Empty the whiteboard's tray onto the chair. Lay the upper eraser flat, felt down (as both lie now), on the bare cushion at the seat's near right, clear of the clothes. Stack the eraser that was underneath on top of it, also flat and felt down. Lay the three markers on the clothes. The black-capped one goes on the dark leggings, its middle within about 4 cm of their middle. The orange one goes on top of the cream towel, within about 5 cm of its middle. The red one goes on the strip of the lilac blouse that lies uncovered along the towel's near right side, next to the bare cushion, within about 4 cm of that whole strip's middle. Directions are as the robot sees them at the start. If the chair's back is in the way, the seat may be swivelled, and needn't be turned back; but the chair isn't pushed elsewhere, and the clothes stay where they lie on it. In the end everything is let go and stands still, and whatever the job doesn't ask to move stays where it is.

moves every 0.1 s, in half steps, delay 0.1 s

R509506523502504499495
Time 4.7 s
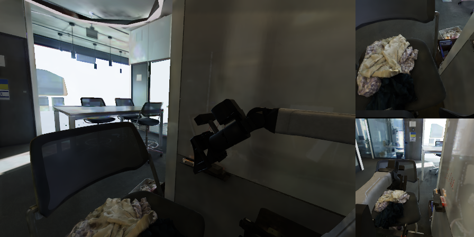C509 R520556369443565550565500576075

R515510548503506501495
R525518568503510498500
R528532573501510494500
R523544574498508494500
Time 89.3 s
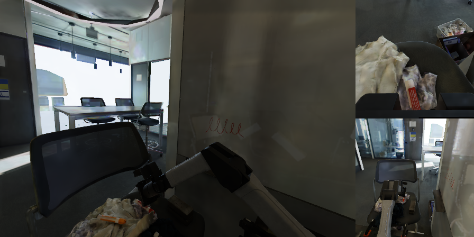C509 R463624405451565558576499565013

R501502497500500500522
hold
R506496505
R507496507
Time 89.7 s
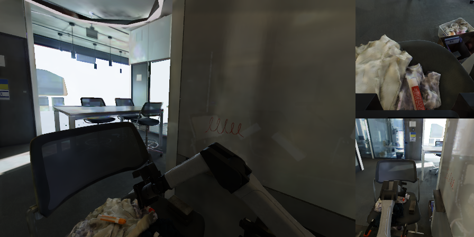C509 R462625404451565557576499566036

R507496507
R507496507
R505470504
R504442502
R504414502
R494378509503500505500
R498348518508500512500
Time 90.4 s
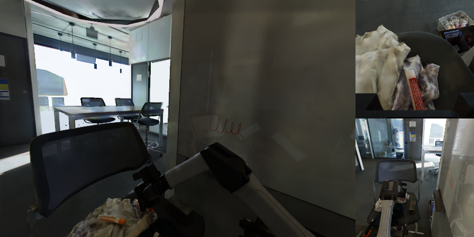C509 R466626402455571554575497566036

R488354525512500518500
R502352528512500518500
R531372527509500513500
R558388528508500509500
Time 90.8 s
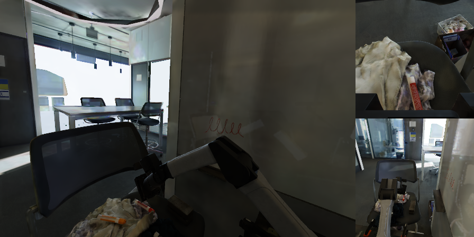C509 R465613402453569555575499566036

R576400526506500505500
R581410522505500504500
R578414519505498504500
R578416515505498504500
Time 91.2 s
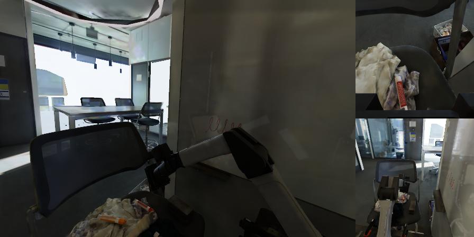C509 R476604406453568556576500565036

R578416512505496504500
R578418512505496504500
R556432508507496503500
R551436507507496503500
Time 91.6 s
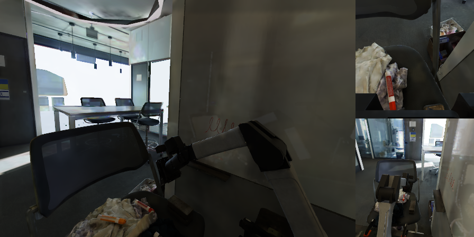C509 R488596408452567556576500564036

R547444502504496502500
R550446502
R543446507505500504500
R538446506507500503500
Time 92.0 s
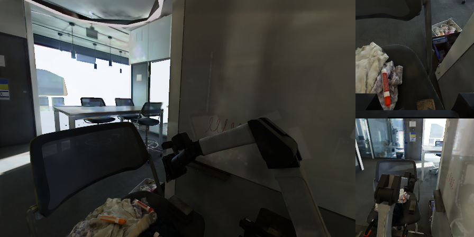C509 R494592409452568556576500565036

R533450502507498503500
R532454500
R533456502
R531456503
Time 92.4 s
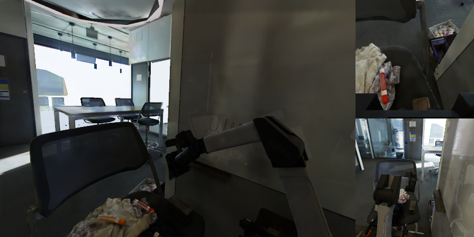C509 R497590409451567556576500565036

R531456503
R530454501
R527458501
R522460500
